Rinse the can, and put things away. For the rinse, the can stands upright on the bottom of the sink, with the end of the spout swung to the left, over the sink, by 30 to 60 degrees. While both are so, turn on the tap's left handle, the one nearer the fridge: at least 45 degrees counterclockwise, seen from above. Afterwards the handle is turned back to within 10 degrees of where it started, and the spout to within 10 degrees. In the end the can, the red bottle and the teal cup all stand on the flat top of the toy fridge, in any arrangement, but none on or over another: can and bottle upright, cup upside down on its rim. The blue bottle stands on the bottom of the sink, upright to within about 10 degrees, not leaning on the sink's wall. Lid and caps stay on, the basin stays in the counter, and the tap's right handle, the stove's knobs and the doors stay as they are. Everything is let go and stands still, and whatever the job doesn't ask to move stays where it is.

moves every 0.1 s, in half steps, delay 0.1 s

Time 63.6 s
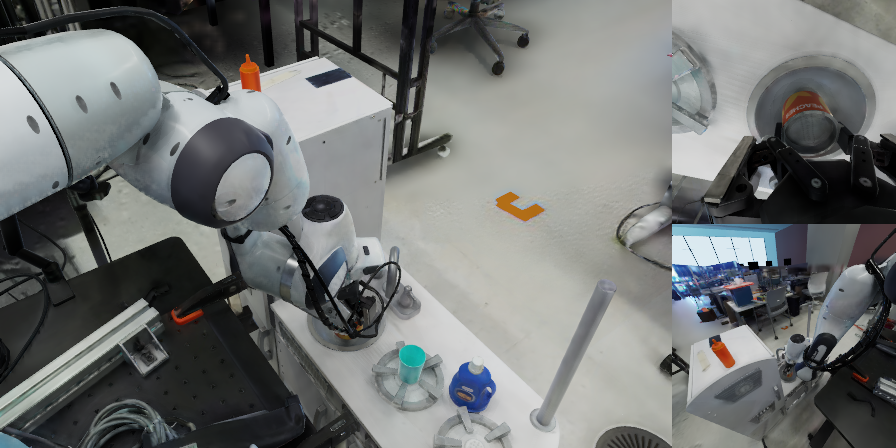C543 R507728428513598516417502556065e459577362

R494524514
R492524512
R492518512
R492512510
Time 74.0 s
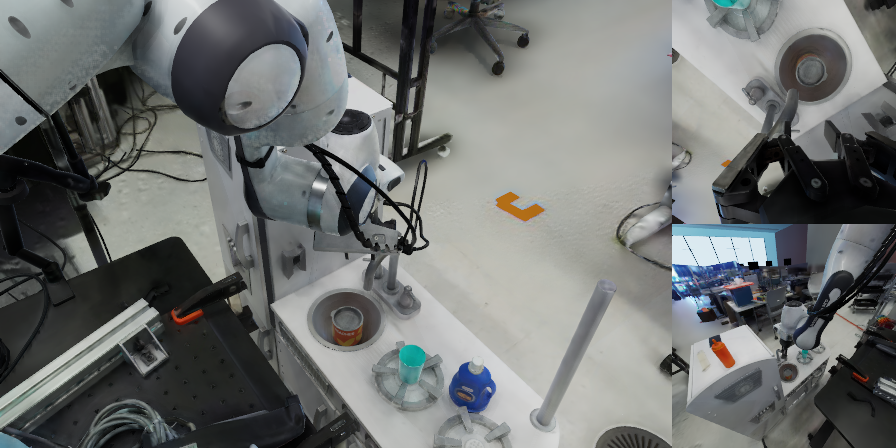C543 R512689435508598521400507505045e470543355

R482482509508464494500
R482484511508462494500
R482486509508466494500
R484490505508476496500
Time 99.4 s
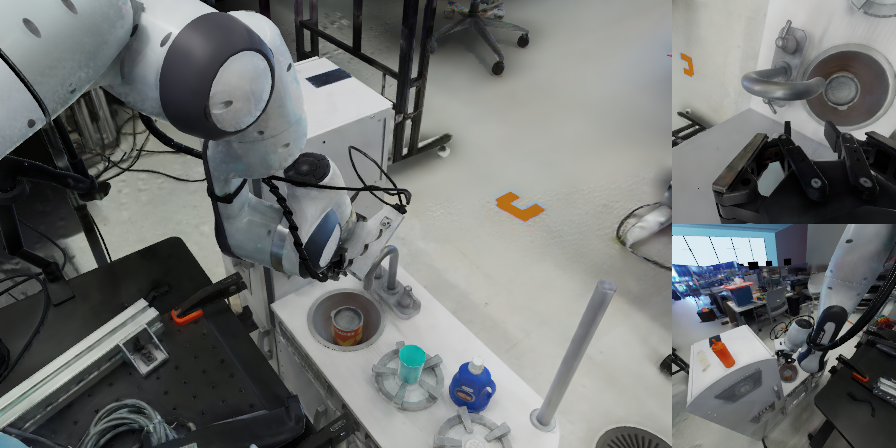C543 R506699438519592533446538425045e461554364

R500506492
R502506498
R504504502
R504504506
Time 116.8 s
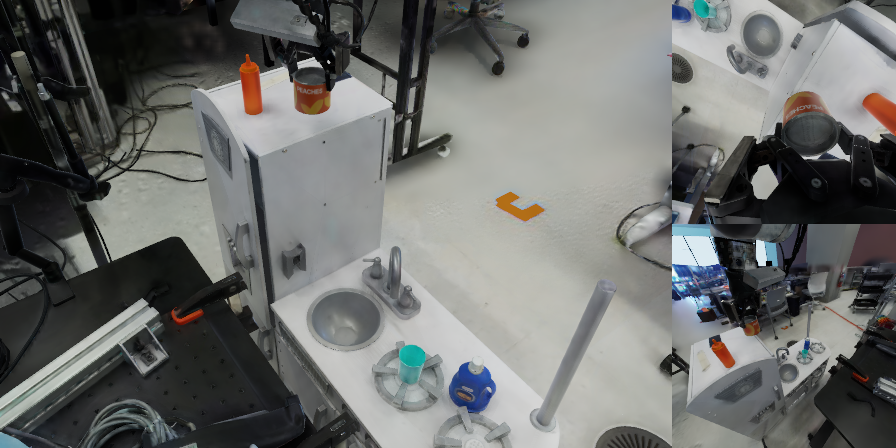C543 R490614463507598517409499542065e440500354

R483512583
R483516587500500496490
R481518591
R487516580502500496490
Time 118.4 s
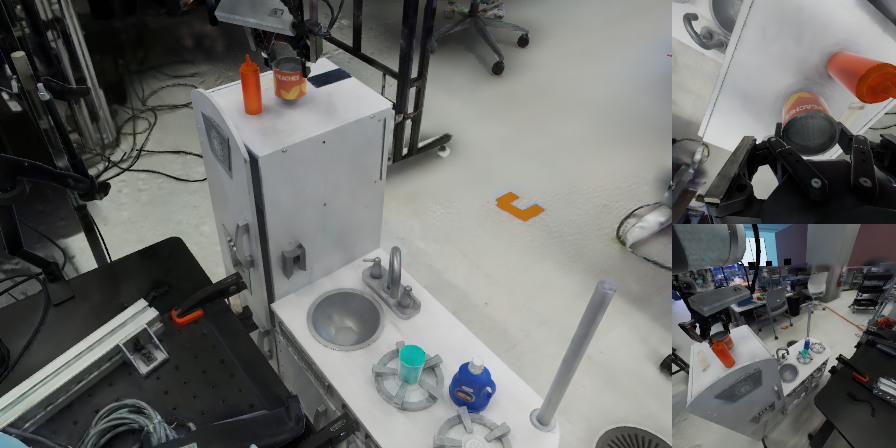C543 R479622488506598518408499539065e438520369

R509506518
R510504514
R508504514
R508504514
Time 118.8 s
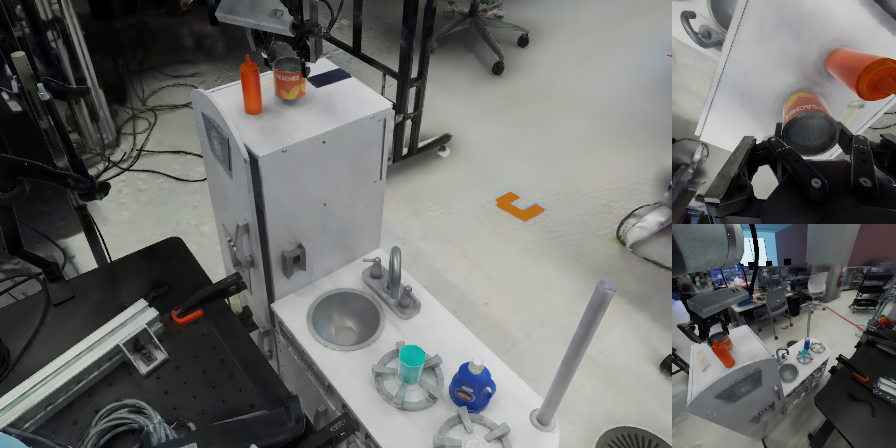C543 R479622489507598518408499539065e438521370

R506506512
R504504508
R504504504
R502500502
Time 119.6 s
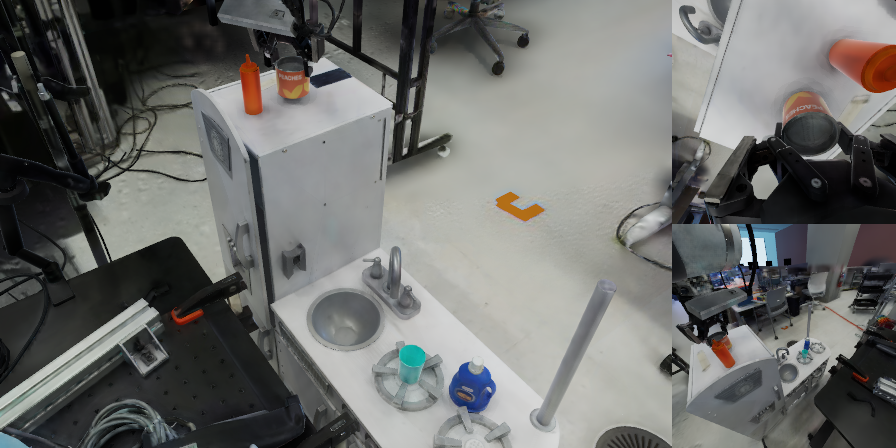C543 R480623491508598518408500540065e438523371

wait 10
R500506498
R500510498
R500516498
R500518500
R500522500
R500524502
R502526504
R502522506
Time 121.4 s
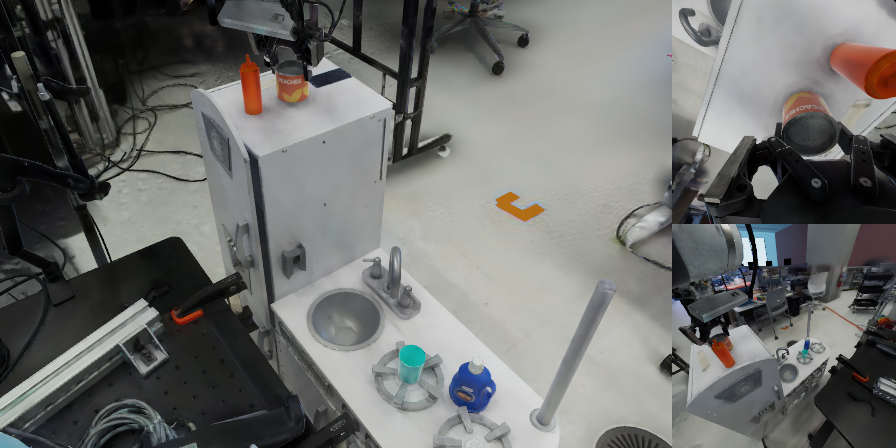C543 R480626490507598517408500540065e439524371

R502518508
R504512510
R504508510
R504508510
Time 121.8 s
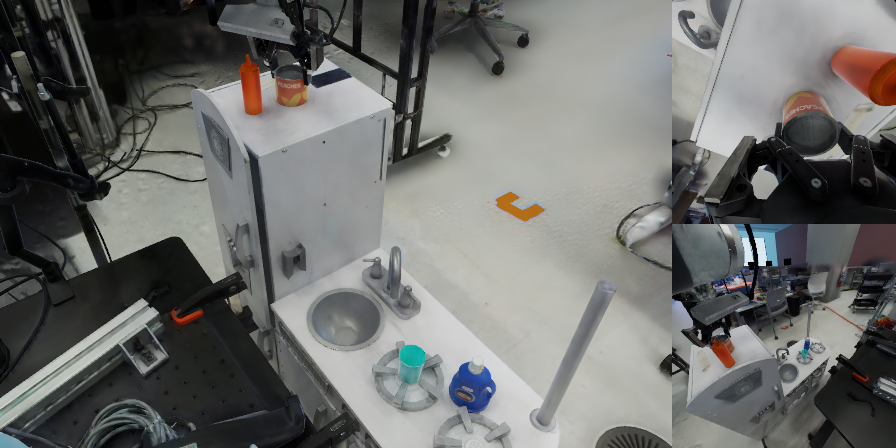C543 R480627490507598517408500540065e439524371

R504508510
R504508510
R504508510
R504508508
R502508506
R502508504
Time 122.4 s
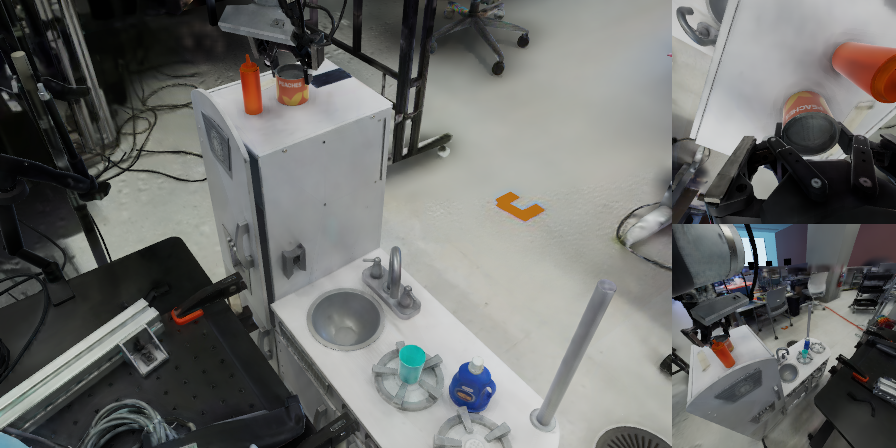C543 R480627490508598518408500540065e439525371

R500500500
hold
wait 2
R500500500500500500520
R500500500500500500520
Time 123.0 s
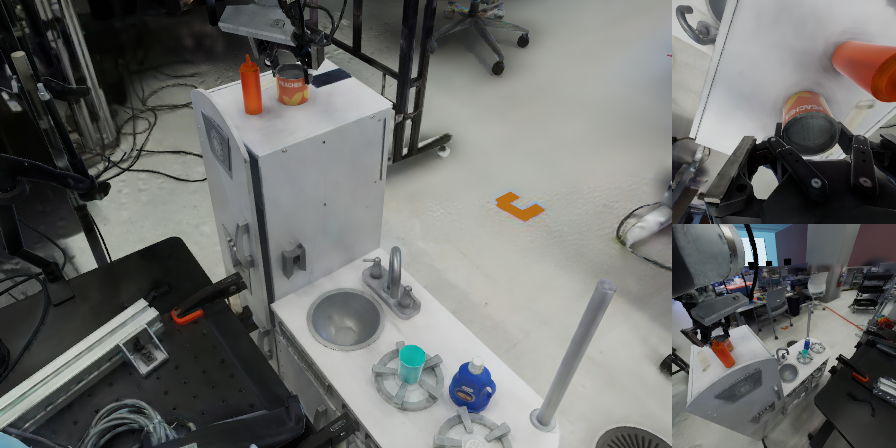C543 R480627491508598518408500540065e439525371

R500500500500500500520
R500498500500500500513
R500494500
R500492500
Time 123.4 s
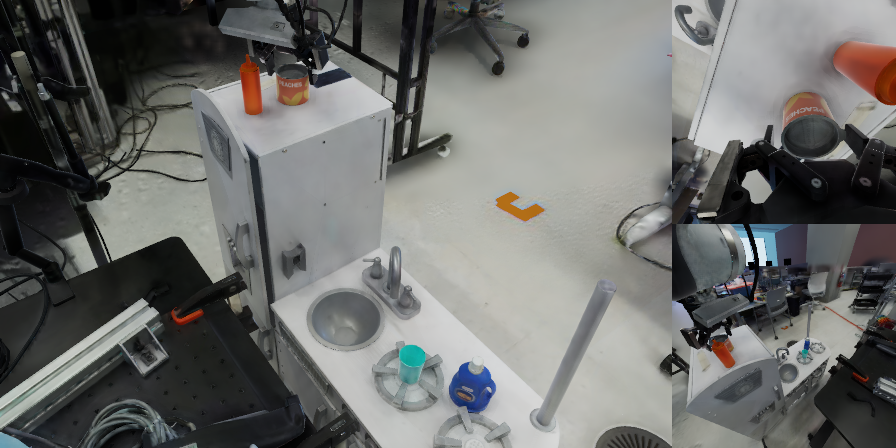C543 R480628491508598518408500540085e439525371

R500492500
R500492498
R500494498
R500496496
R498496496
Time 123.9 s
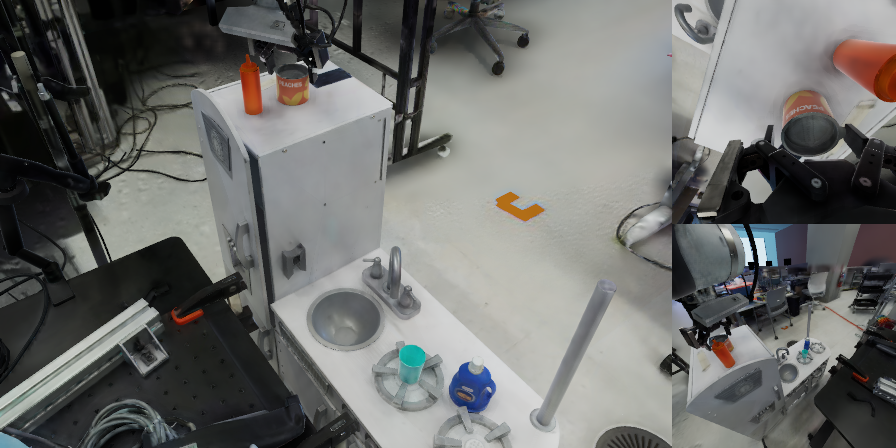C543 R480627491508598519408500540085e439525371

R498496496
R496460488
R493424478
R504416454500494502500
R514422426498490502500
R519444409496488504500
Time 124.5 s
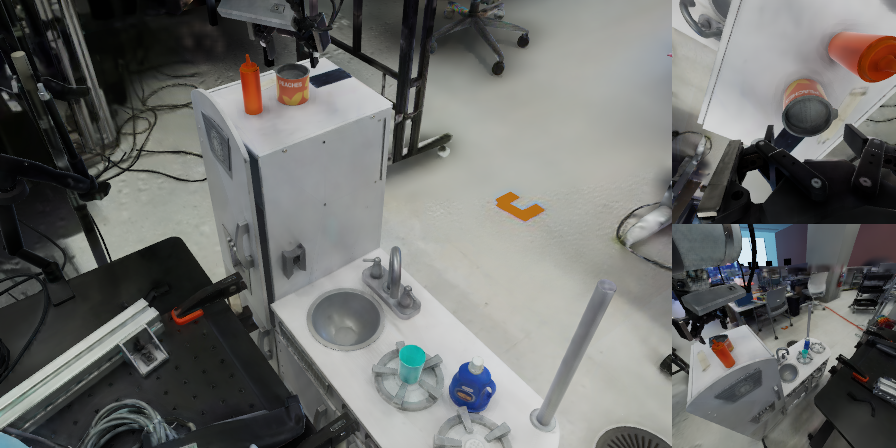C543 R481618491509597521408500540085e438520369

R527466397498484504500
R527482395502480506500
R525492397504478508500
R509496420504482508500
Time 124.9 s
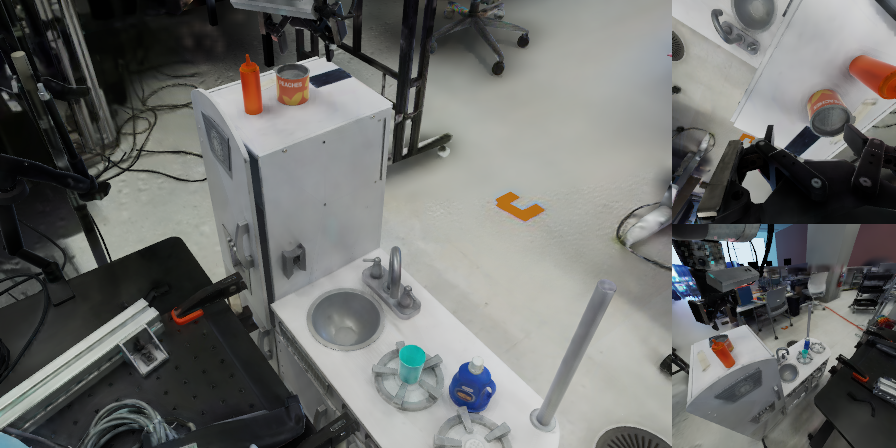C543 R490612478509597520406502533085e441509361

R507498422506482508500
R507496422508480508500
R513498414510476508500
R508496430508482508500
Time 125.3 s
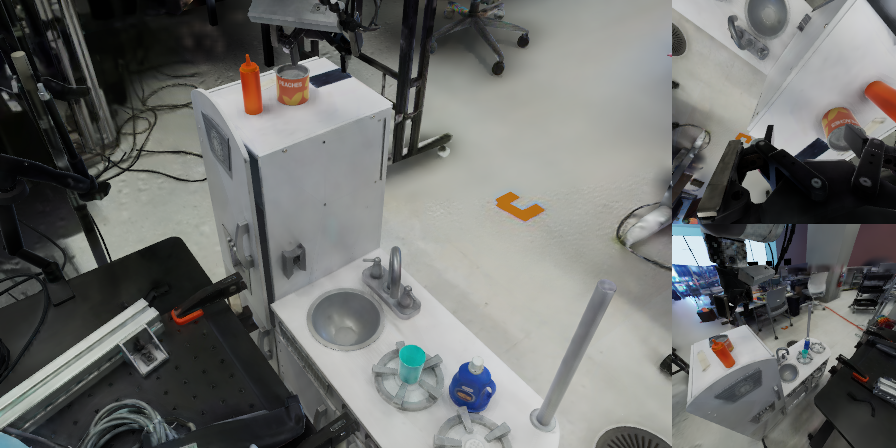C543 R495612469507597522404501527085e444503355

R512498428508482508500
R514502426510480506500
R517506419510478506500
R512504436508482506500
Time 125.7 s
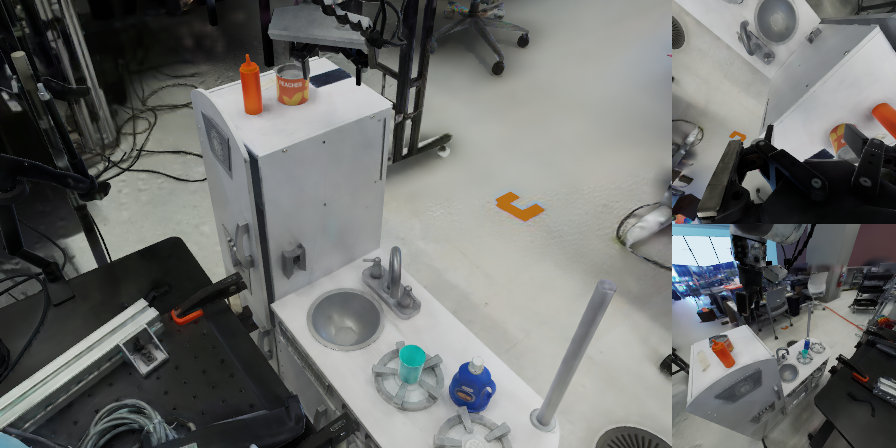C543 R500613458504597525402499519085e447499348

R514508434510482506500
R514512436510480506500
R520516427512478506500
R514512442510482504500
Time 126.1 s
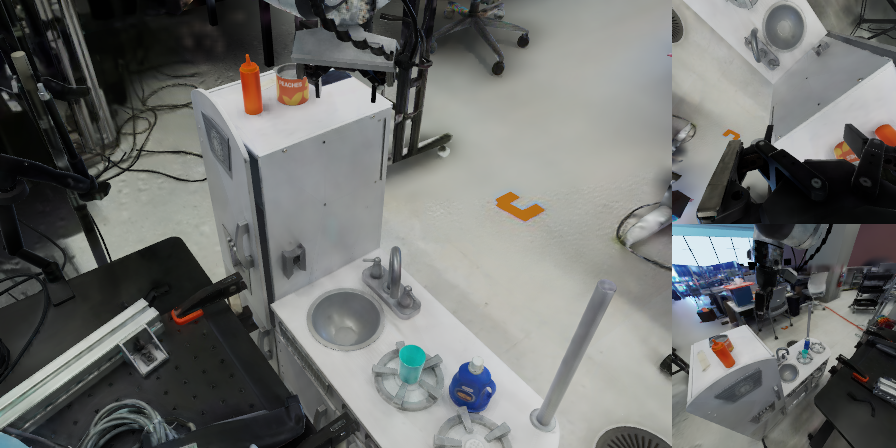C543 R505615448501596527401498511085e450497343

R518516441510482504500
R518522441512480504500
R520528435512478504500
R514520449512484504500
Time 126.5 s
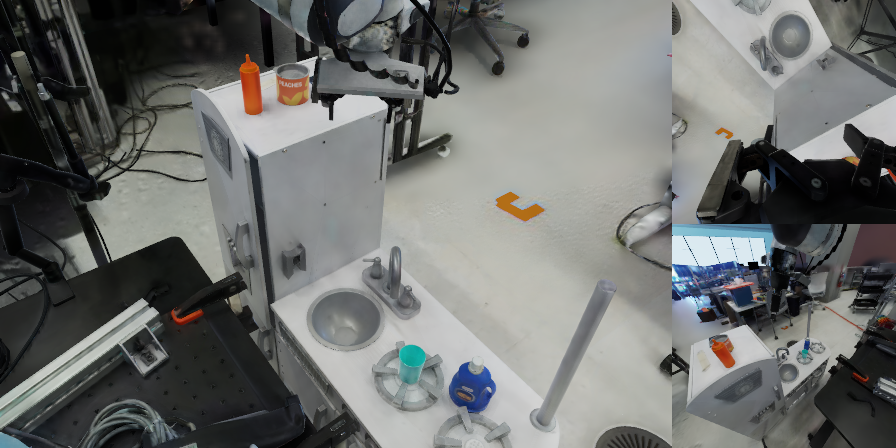C543 R510619438497596529400496502085e454496338

R518528451512484502500
R519534455512482502500
R522546449512480502500
R519538465512484504500
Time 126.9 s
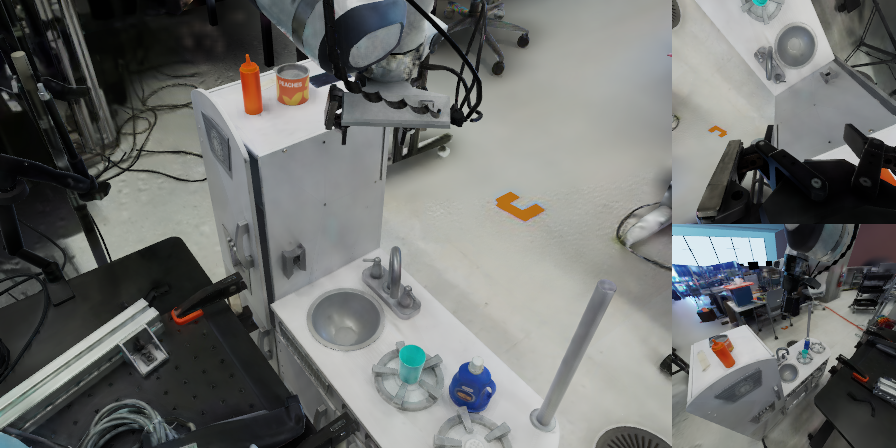C543 R515623429495595530400496494085e458496333

R521546465512484504500
R523550467514482504500
R527558463516482503500
R521546475514486502500
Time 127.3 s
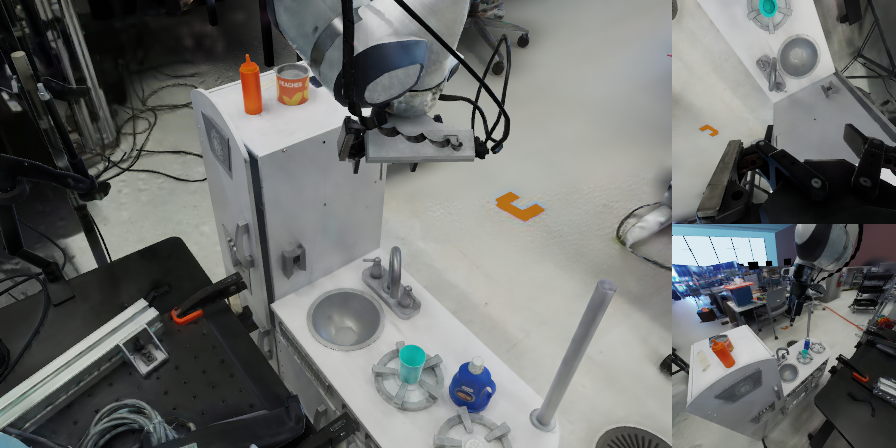C543 R519630420491595531401495486085e463499329

R521552475514486502500
R521554477514484502500
R525562473516482501500
R523548483514486502500
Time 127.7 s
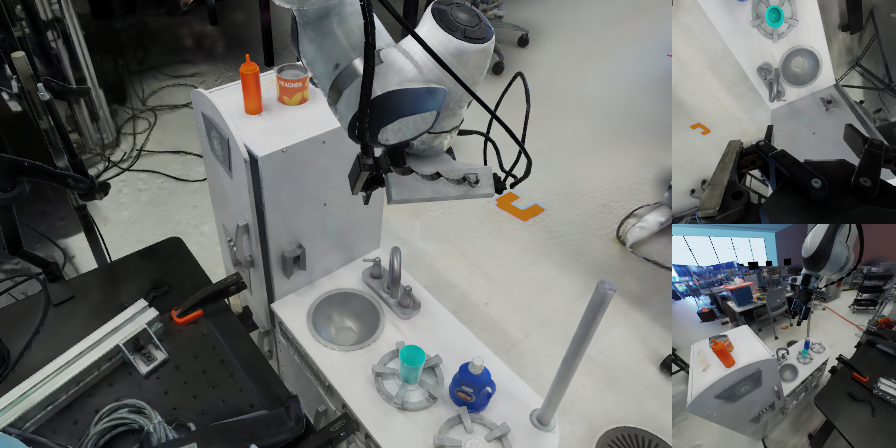C543 R522639413488594532403495478085e469504325

R529552483514486502500
R535554483514486502500
R539562479516482501500
R534548489514486502500
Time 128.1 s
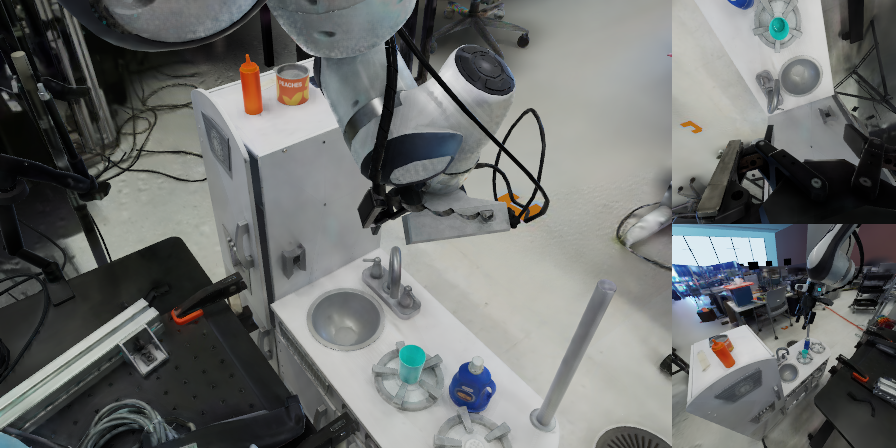C543 R525648405484593534405494471085e476510321

R534556485514484502500
R534560485514482502500
R535568479514480502500
R528554489512484502500
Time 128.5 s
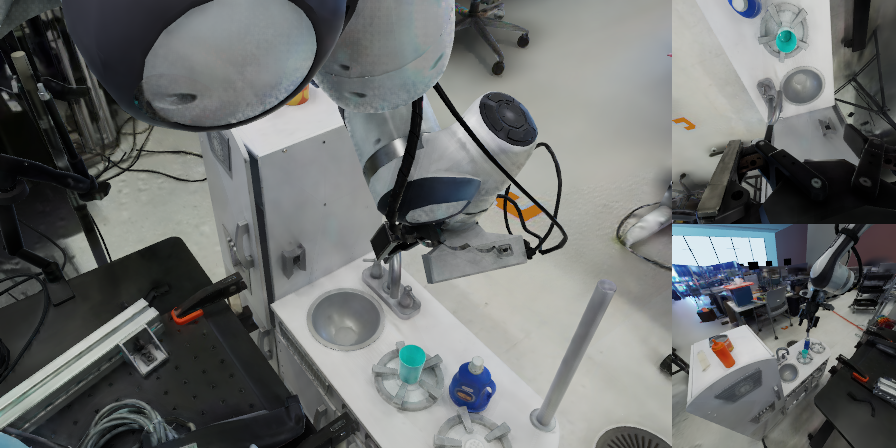C543 R529656400482592535406495465085e480516318

R528558487512484504500
R528564487514482504500
R529572483514480504500
R526558491512484504500
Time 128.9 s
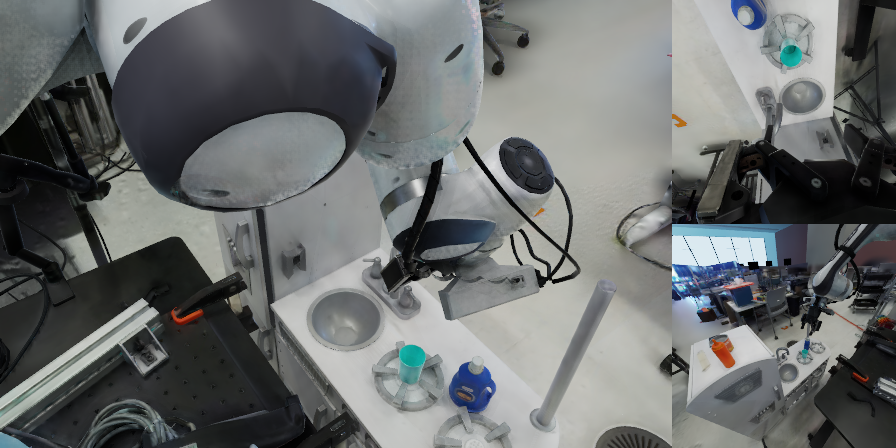C543 R532665395479591536409496458085e485524315

R528564491512484504500
R528570491512482504500
R530580487514480504500
R526564491512484502500
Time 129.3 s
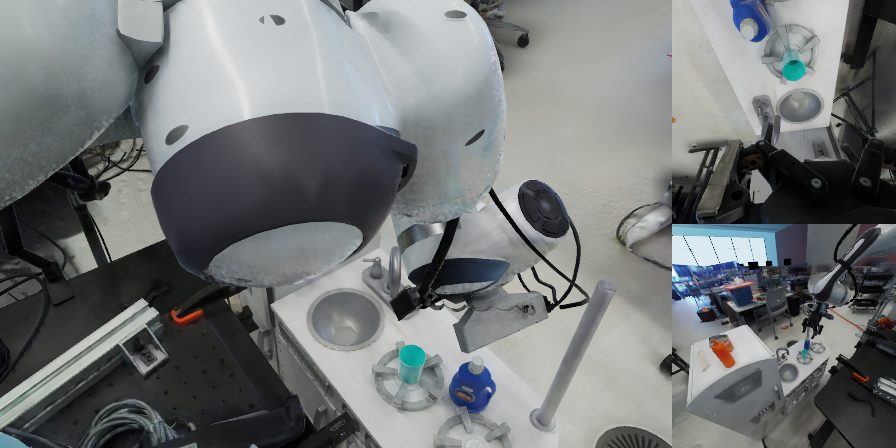C543 R534675391476590537413496451085e488533313

R526574491512484502500
R524580491512482502500
R524584491512482502500
R524570493510486502500
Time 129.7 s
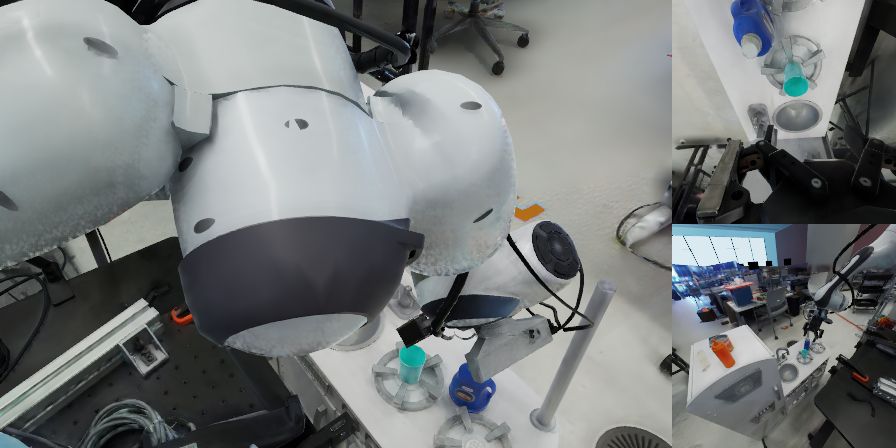C543 R536687388472588538417498444085e491545311

R522566495510486502500
R520556499510488502500
R518550501510488502500
R516544501508490502500
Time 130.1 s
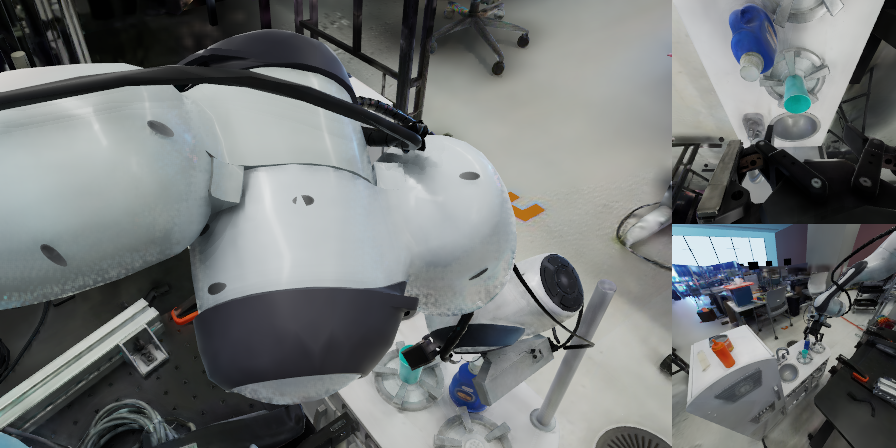C543 R538695386470587538420498440085e492553311

R516538503508492502500
R514532506508492502500
R512528508506492500500
R510524508506492500500
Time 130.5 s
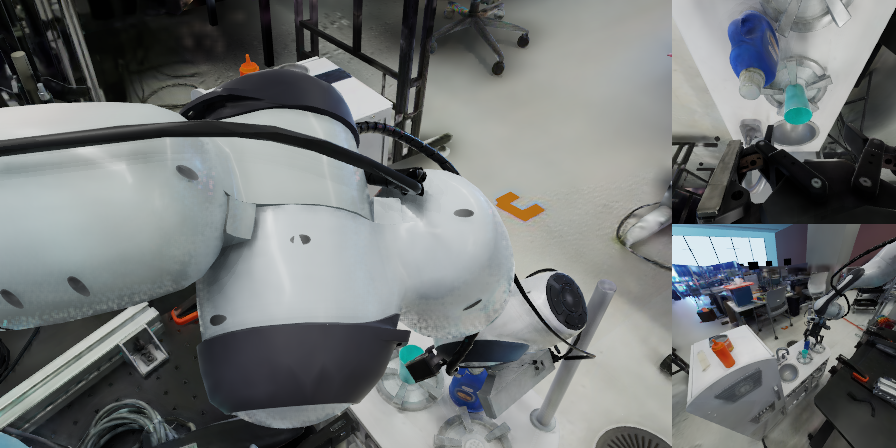C543 R539700385468587538422499438085e491559311

R510524508506494500500
R508524508506494502500
R508518506506494502500
R508514506506496500500
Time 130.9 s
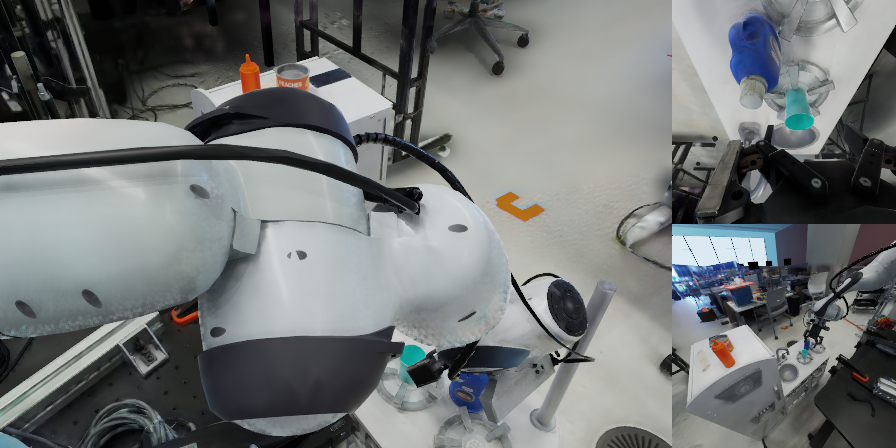C543 R539703385467587538423499436085e491563311

R508508508506496500500
R506504508506496500500
R504502508506496500500
R504502508506496502500
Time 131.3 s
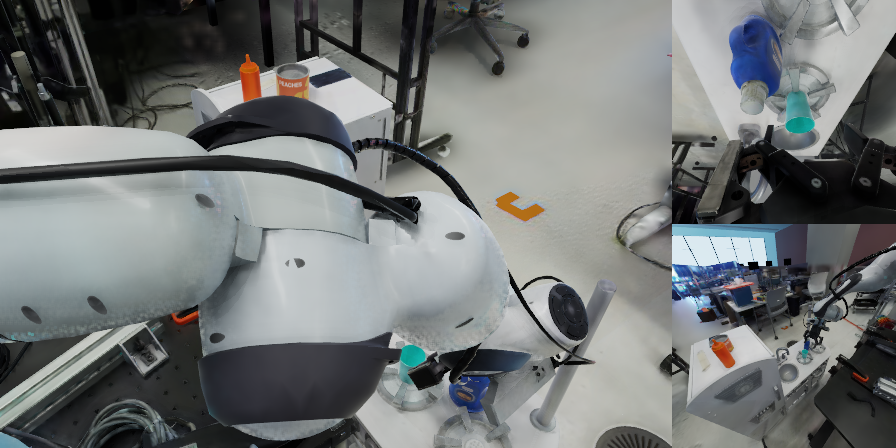C543 R539704385467587538424499436085e491564312

R502502508e498510508
R502502508e498508508
R502500508
R500500506
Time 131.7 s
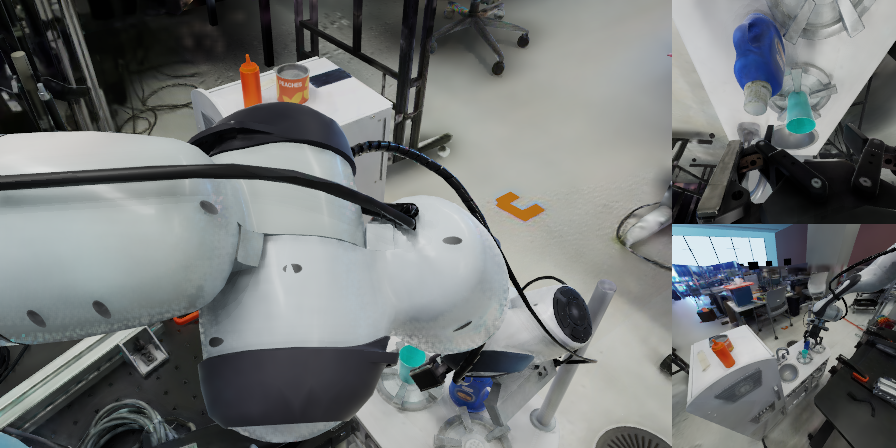C543 R540704385466586539425500434085e491566312

hold
hold
hold
R500500494
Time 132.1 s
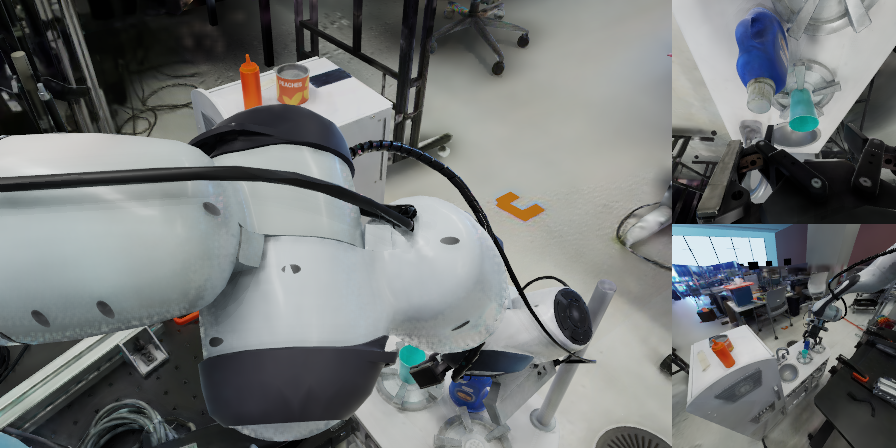C543 R540704386466585540424501434085e490566312

R500500496
hold
hold
hold
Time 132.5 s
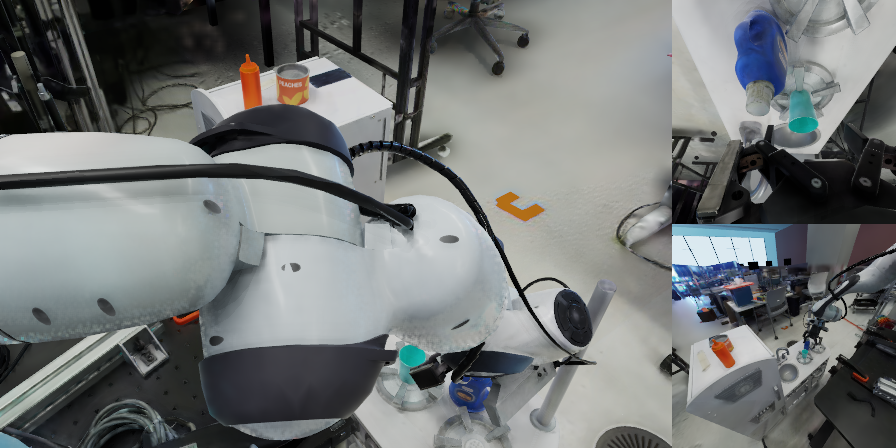C543 R540704386466585540424501435085e490566313

R500496498
R500496498
R500496498
R498496498
R498496498
R498496498
R498498498
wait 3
R486520510498500500493
R479542519498500500493
R473556527498502500495
R473564531
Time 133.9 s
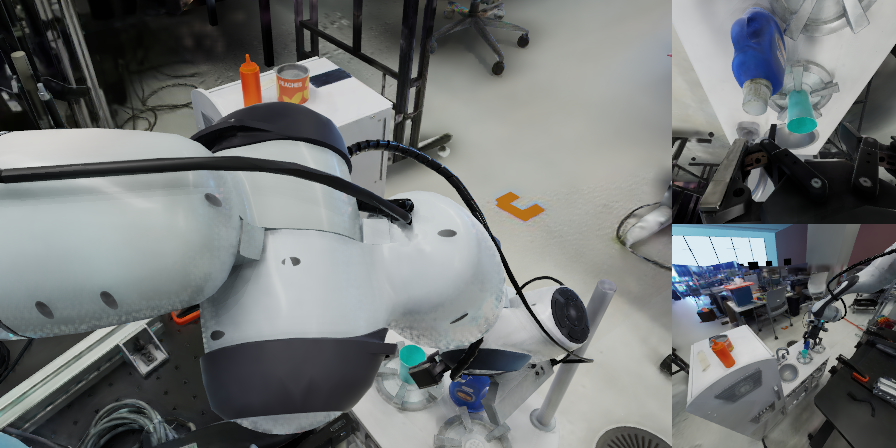C543 R538705386465585539425499433078e490567314

R485566531
R501554524502506494500
R509548522502508494500
R513544520502508494500e485542527
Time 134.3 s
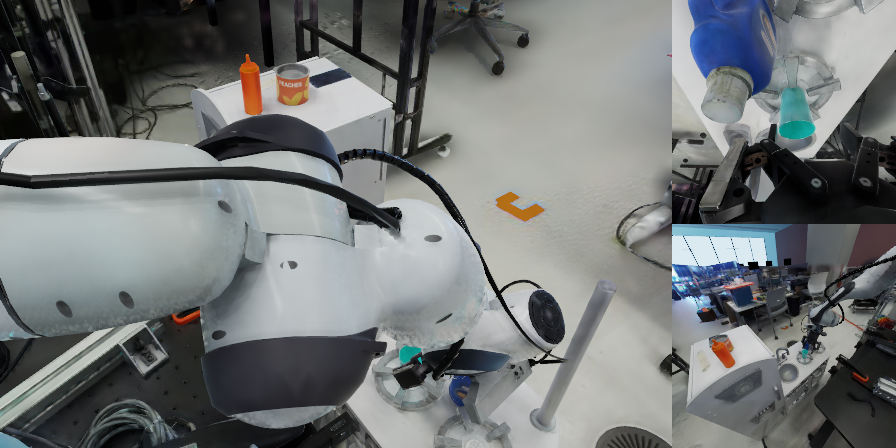C543 R533711389463585538426498432078e489571317

R513542520502508494500e483540527
R513540520502504494500
R511540520502502492500
R509540518502502492500
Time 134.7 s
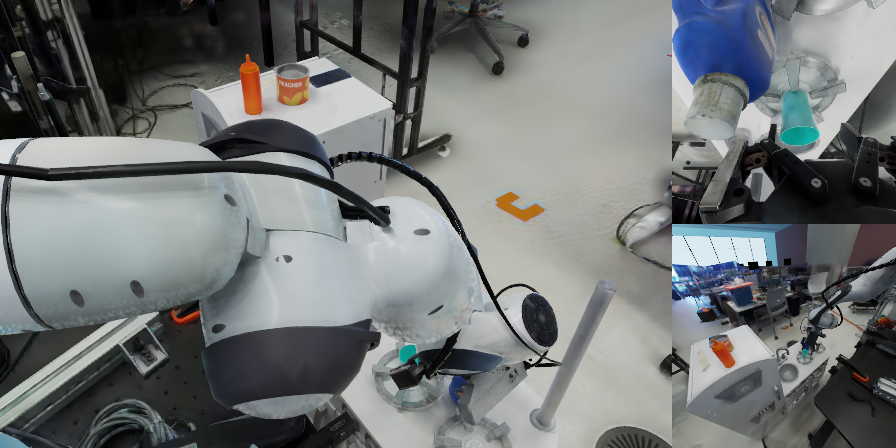C543 R532714391463585538425497434078e488573320

R506540514504504494500
R508538512504504494500
R512532510504504494500e486532514
R514528510504504494500e488528514
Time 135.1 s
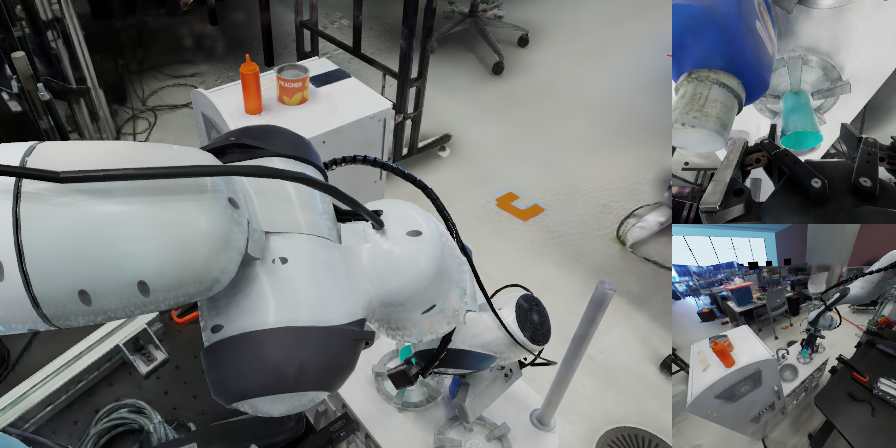C543 R531716392463585538425497433078e487575321

R514524508502504494500
R512522508502502494500
R512520508502502494500
R510520506502502494500
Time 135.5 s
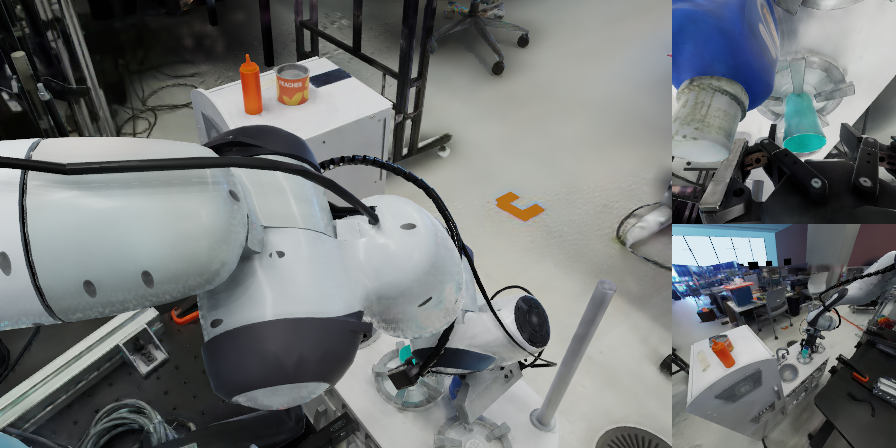C543 R532717393464585538425498434078e486576323

R508516504
R504510504
R502504504
R502498504
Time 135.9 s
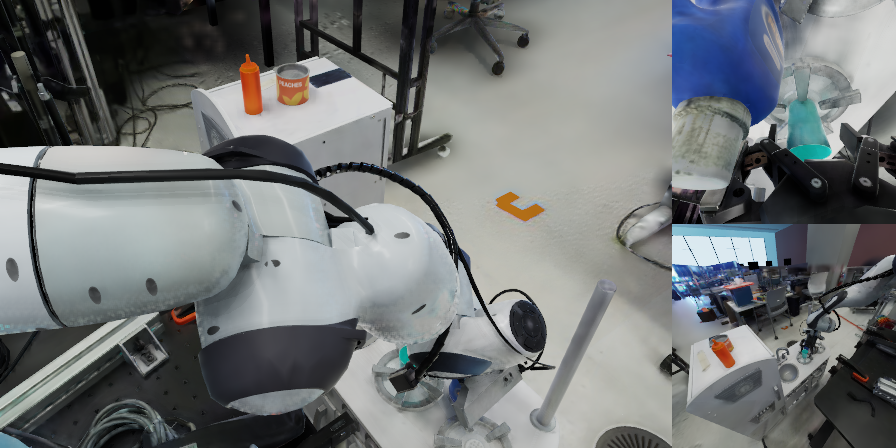C543 R533720393466586539424500434078e485579323

R500494502
R500494502
R498496500
R498496500
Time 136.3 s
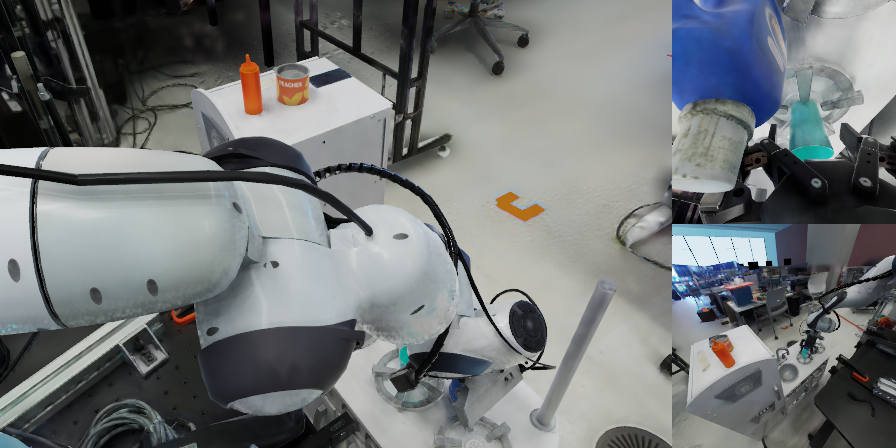C543 R533720393467586539424501435078e485579323

R498496500
R498496500
R498496500
R498496500
R498496500
R498496500
R498496498
R498496498
R498496498
R498496498
R498498498
R496498498500500502460
R496498498500500502460
R496498498500500502460
R496498498500500502460
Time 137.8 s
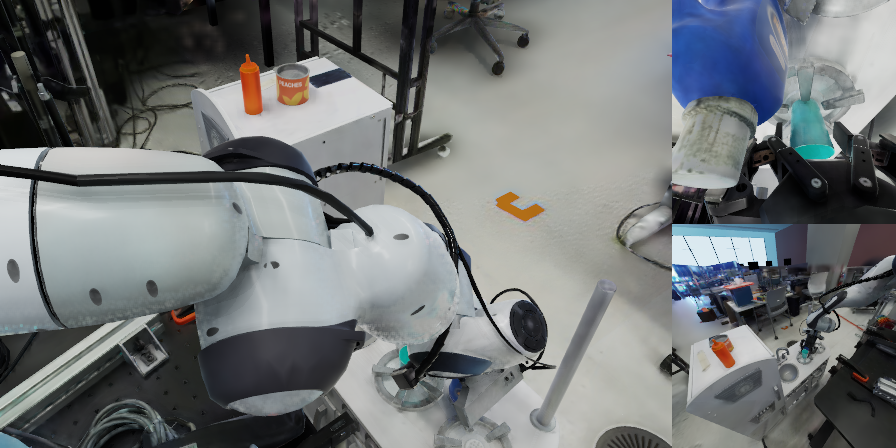C543 R533720393467586539424501435059e485579323

R496498498500500500460
R498498500500500500460
R498500500500500500460
R500500500500500500460
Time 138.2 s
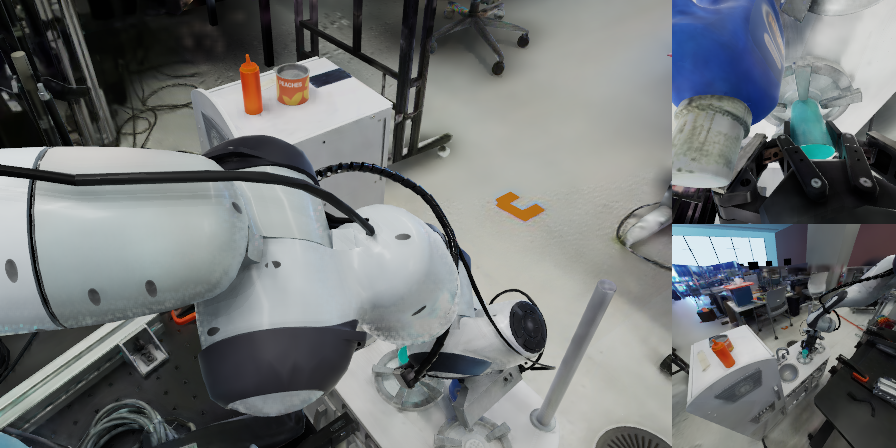C543 R533720393466586539424500435047e485578323

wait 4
R500458504
R500414506
R491376520
R481352531
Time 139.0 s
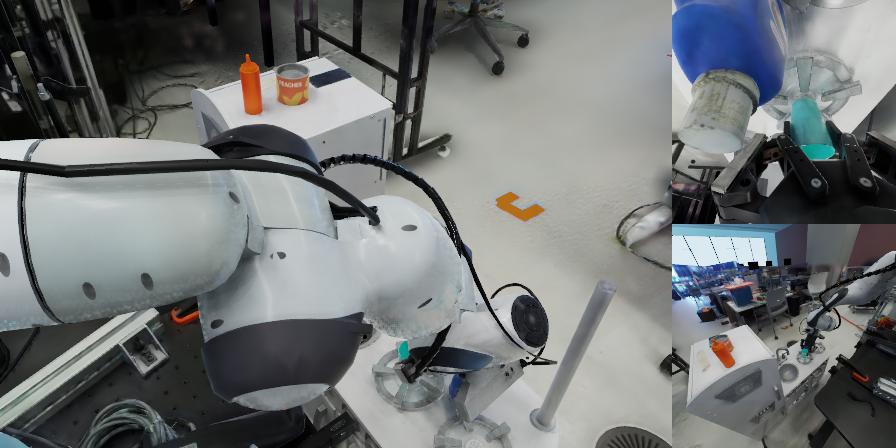C543 R533715394467585540424501435047e487573322

R465344541
R451346546
R446352548494502500490
R446356548494504500490
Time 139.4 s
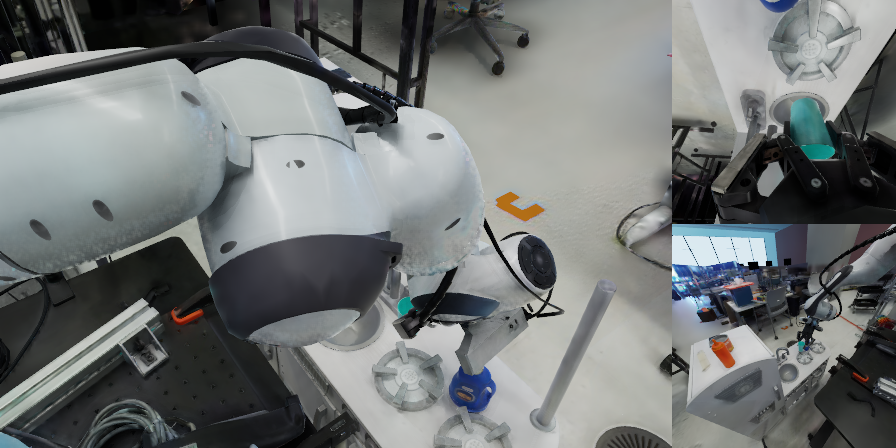C543 R530693403466584541425502434047e489554322

R450358550494504500490
R454360552494504498490
R458360553494504498490
R460360555494504496490
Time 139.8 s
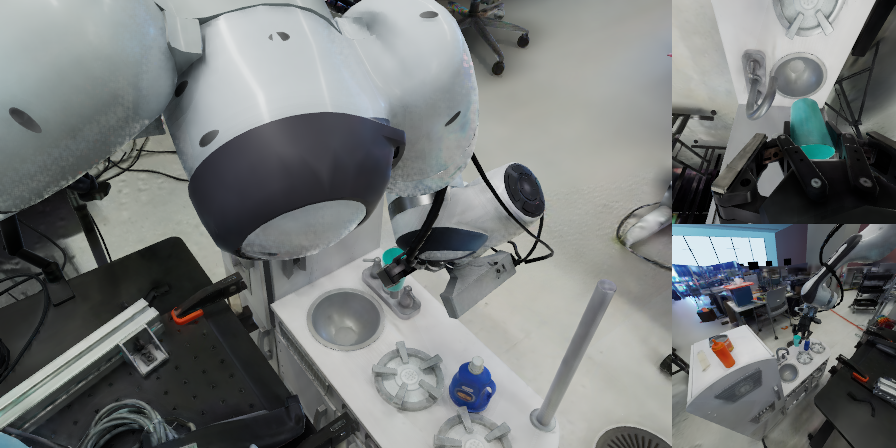C543 R523672412465584541425501434047e487536323

R460360559494504496490
R460360561494506498490
R458362565494506498490
R456362567494504500490
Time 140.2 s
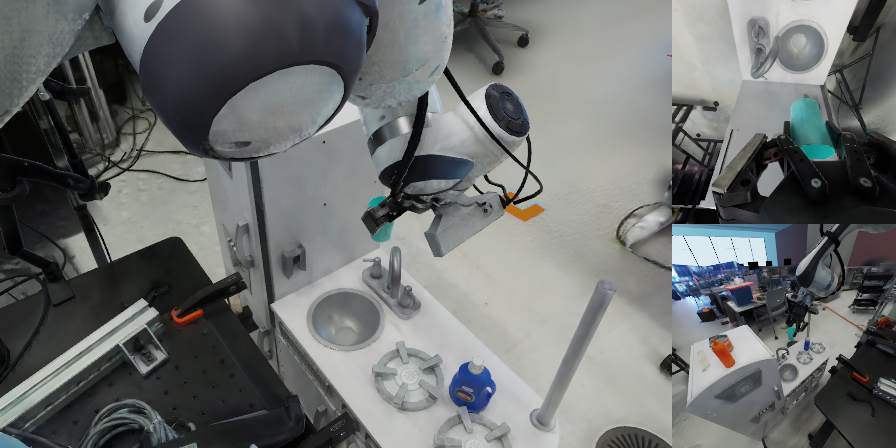C543 R517651422466585541425502434047e481521325

R450366574494504500490
R449370580494504500490
R443380590e451446526
R439388596e455458530
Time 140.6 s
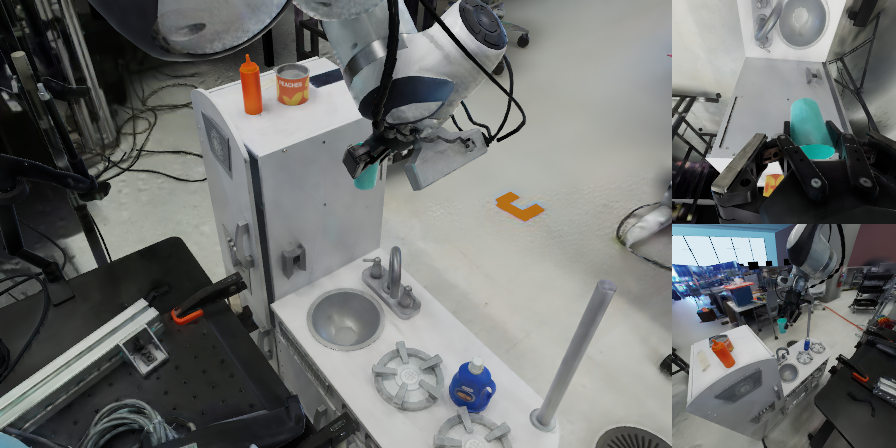C543 R510632433467585541424502435047e473510328

R443414594
R451438586
R459456583
R478470565
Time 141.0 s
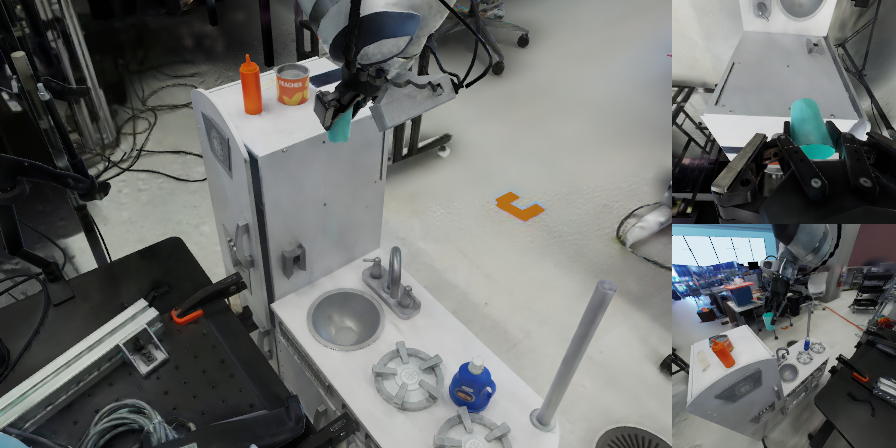C543 R499620446467585541424501435047e468505332

R482482571
R483490577
R481498587
R487504580
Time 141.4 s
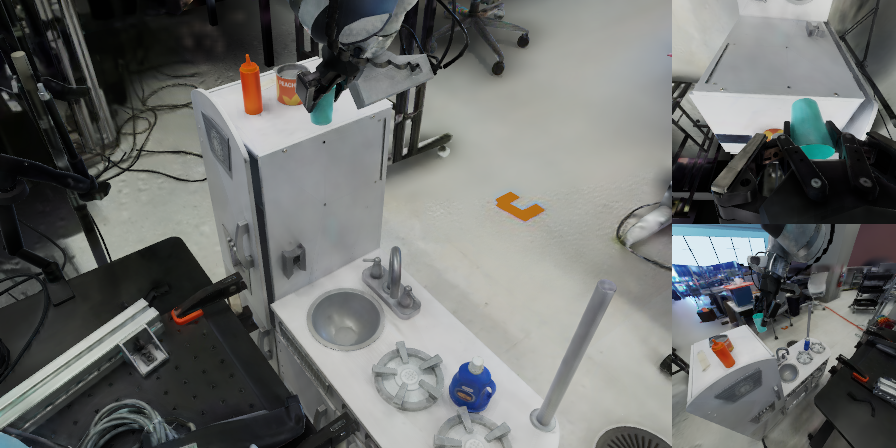C543 R492617454466585540424500435047e465505336

R497518576
R506528568
R514532564
R518532559
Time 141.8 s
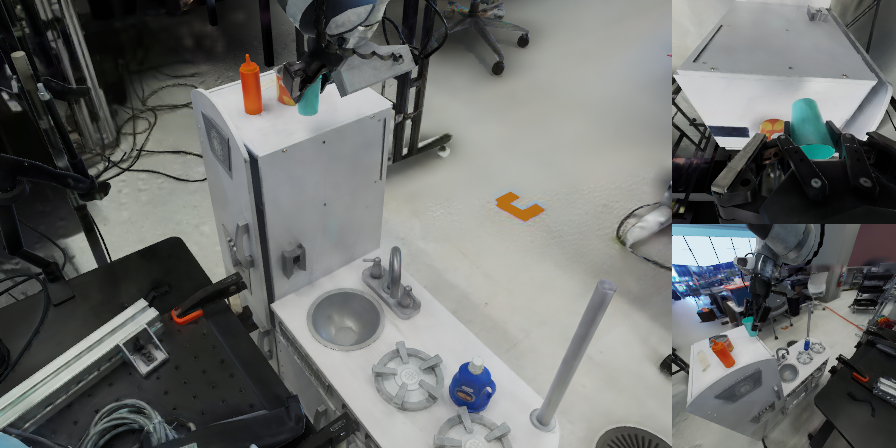C543 R486619462465585539424500435047e464508341

R518528555
R520524551
R520520547500506496490
R520518545500506496490
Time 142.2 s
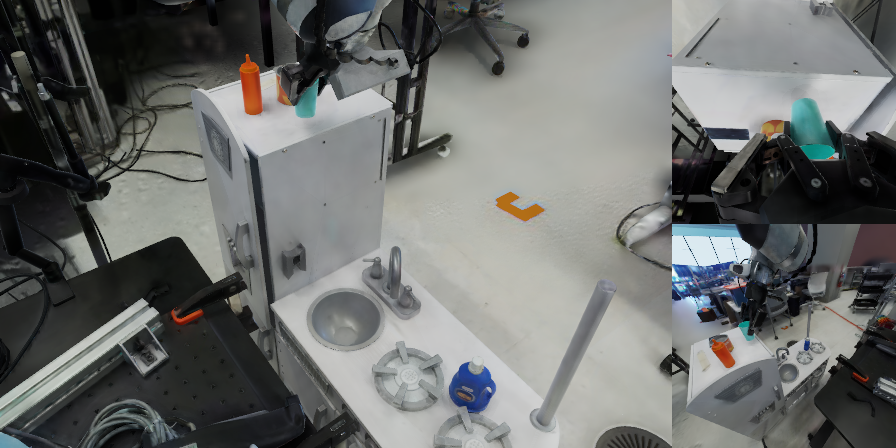C543 R485621465465585539424499435047e465511344

R520518545500504496490
R520518545500504494490
R521516541500504494490
R523514537500506494490
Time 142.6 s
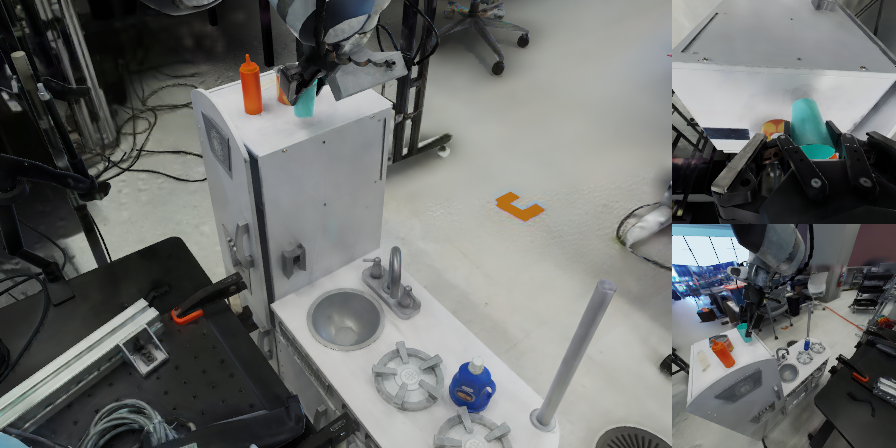C543 R484623468464585540424499435047e465513345

R525510533500506494490
R525510529498506494490
R525508527498504494490
R525508527498504494490
